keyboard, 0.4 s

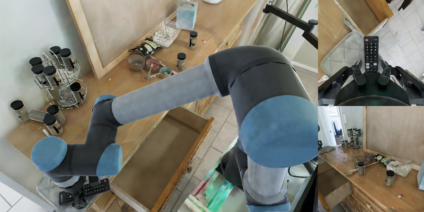R -250 733 222, 0 100 0, 29 0 -96, 65. Camera 1054, 0 78 62, 100 0 0

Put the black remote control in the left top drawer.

> x65
